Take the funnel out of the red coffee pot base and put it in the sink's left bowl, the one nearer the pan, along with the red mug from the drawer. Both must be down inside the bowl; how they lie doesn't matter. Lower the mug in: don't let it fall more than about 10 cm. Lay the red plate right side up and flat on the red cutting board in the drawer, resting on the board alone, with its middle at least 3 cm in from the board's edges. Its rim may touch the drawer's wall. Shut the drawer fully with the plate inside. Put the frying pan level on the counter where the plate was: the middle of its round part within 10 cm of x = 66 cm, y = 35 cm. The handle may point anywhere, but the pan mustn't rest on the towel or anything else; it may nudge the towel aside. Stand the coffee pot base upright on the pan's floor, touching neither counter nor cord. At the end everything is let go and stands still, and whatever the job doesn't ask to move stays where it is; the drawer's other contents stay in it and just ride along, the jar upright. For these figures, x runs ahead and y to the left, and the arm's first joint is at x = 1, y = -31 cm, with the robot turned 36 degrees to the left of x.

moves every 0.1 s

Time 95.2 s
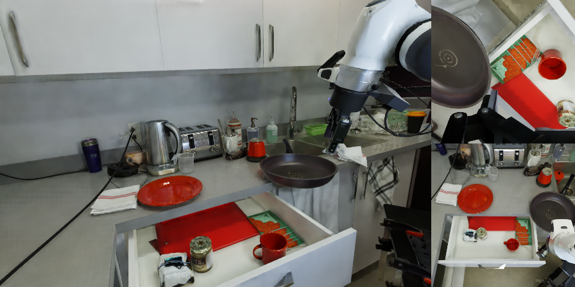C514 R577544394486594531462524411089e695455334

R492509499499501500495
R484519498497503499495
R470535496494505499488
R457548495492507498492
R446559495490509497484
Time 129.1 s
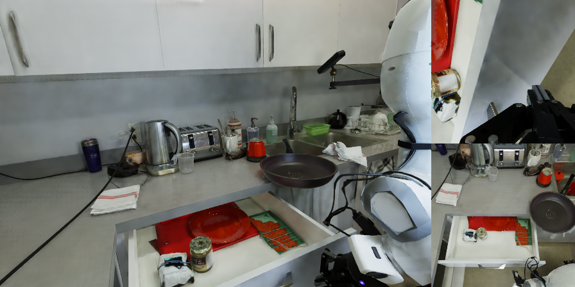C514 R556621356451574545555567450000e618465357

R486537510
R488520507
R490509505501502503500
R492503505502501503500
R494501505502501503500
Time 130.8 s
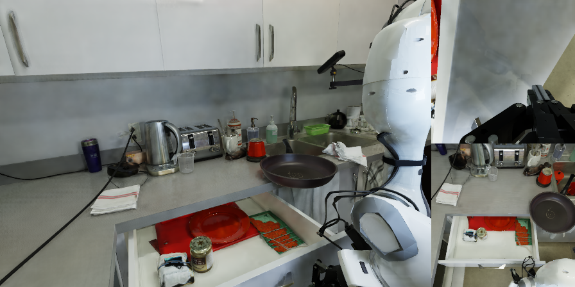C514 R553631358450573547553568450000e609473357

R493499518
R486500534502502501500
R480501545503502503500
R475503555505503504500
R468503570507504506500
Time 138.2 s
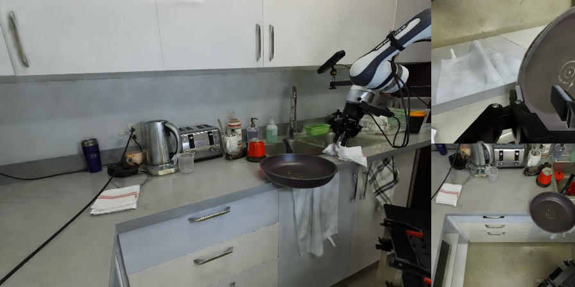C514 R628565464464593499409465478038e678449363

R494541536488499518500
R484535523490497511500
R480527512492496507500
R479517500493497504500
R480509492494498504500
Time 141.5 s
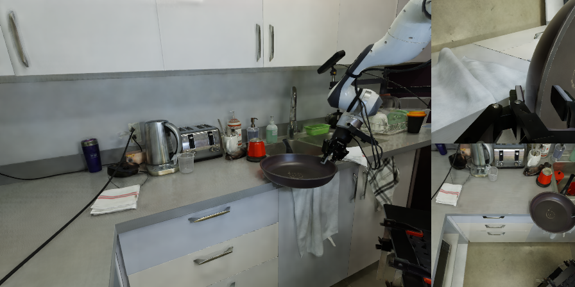C514 R618588469450586488416448482038e654455386

R499507508
R499506508
R499506508
R499506508
R498506507
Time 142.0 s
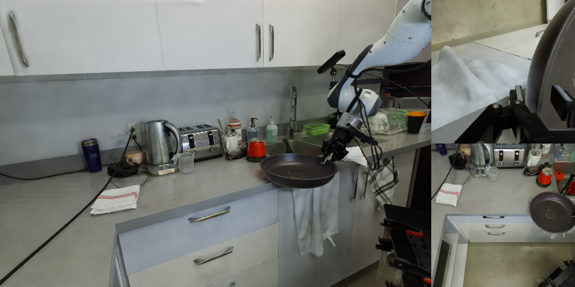C514 R618589469450586489416449481038e653455387

R498505506
R499504504
R500502503
hold
hold
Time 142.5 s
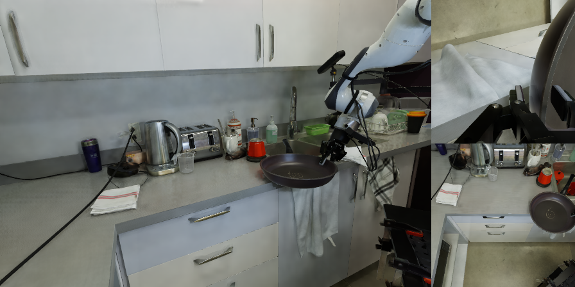C514 R617590471452587489415450481038e651456388

hold
R501498499
R501498499
R501498499
R501498499
R500498498
R500498498
R499498498
R499498498
R499499498500500500462
R499499498500500500462
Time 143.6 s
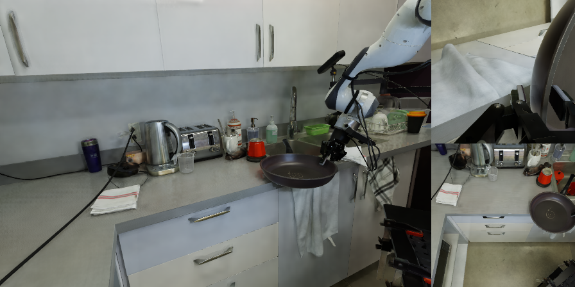C514 R617590471452587489415450481030e651456388

R499499498500500500465
R500499498500500500476
R500499498500500500486
R500500498500500500490
R500500498500500500490
R500500498500500500490
R500500498
R500500498
R500500498
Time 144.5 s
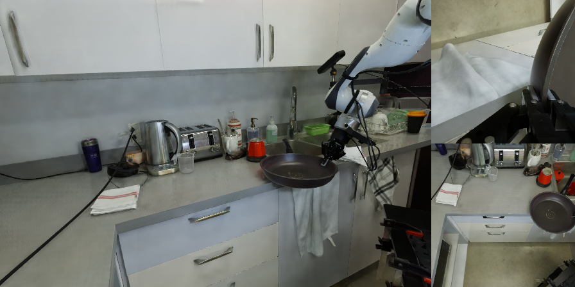C514 R617590471451587490415450481010e652456388

R500500498
R502489494
R504478490
R506467487
R505456486
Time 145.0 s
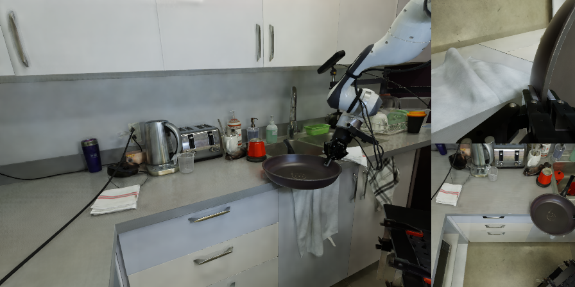C514 R619588468454588488415452480010e655454385

R503456491
R500460495501502503490
R499470499501503503490
R499479501500502502490
R499485504
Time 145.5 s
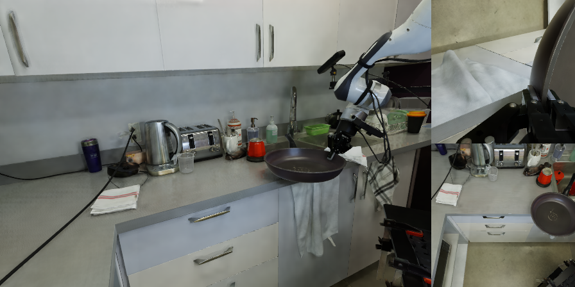C514 R620580464452587488415451479010e663451378

R499488506
R499488507
R498488507
R498488507
R497489507
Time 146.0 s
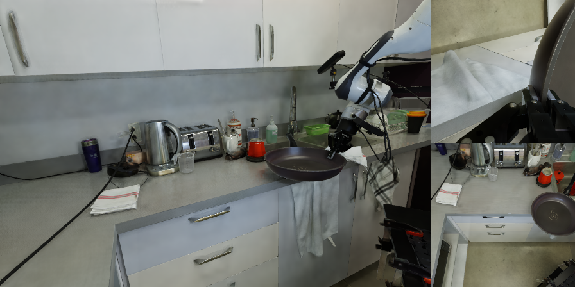C514 R620579465452587489415451480010e664451378

R497492505
R498496502
hold
R499501498
R500502499
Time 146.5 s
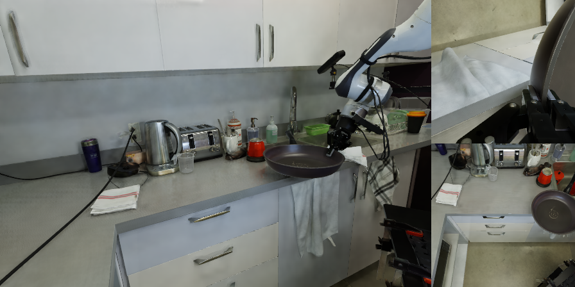C514 R620577466451587489415450481010e665450377

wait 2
R501502501
R501502501
R501502501
R501502501
R501502501
hold
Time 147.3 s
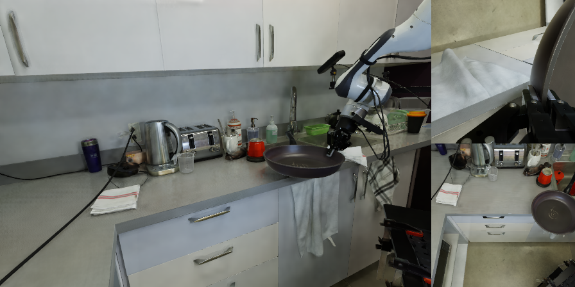C514 R620577465452587489415450481010e664451377

hold
hold
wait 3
R486497496500502501490
R473494492500504501490
R449489486500507501490
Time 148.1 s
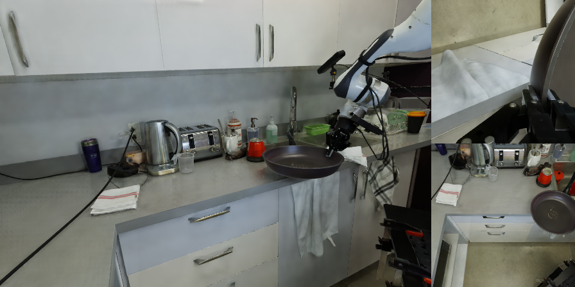C514 R617577465452587488415451482010e664451377

R430484481501510501490
R416480477502513501490
R412479473503515502490
R414480471502515502490
R417482471502515502490
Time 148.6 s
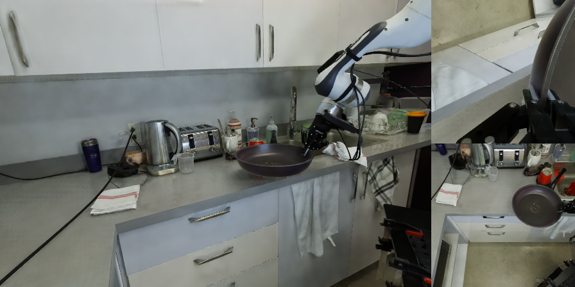C514 R586571457452587493413452492010e660450373

R420486473502515502490
R420489476502514502490
R418494480502513502490
R415499485503512501490
R413508489503510500490
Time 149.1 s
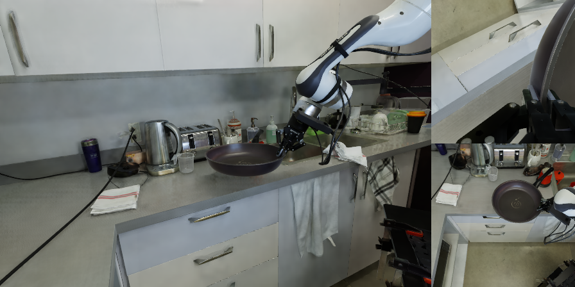C514 R556567446450587499413450502010e653451371

R411514491503509500490
R410521493503508500490
R409525494503508500490
R408527495503507501490
R407528495503506501490
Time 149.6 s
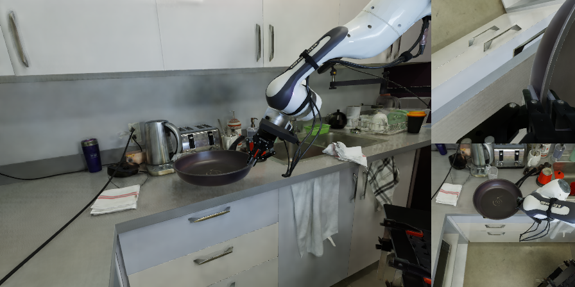C514 R529571439451587501413451507010e635457373

R413532497504506501490
R420536499504505501490
R438541503504505501490
R453544505504504501490
R469538508504504501490
